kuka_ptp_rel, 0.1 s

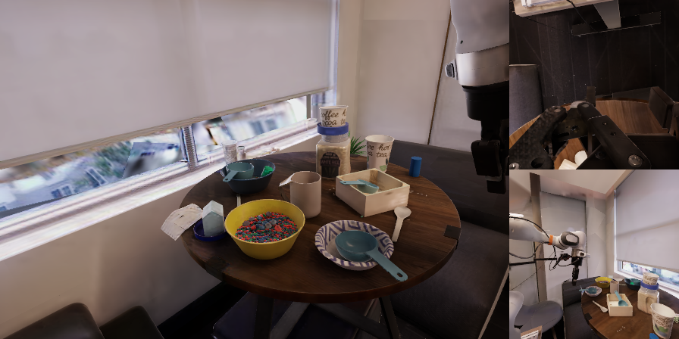R joints -1 -31 13 -131 -1 86 19, 316 58 182, -22 -16 -96, 12 97 -19, 55. Camera 292 620 400, 69 -62 -38, -69 -72 -8

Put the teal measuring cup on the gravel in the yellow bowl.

PTP_REL {A1 0.04, A2 2.08, A3 1.51, A4 0.26, A5 1.13, A6 3.63, A7 3.32}
GRIP(50.0)
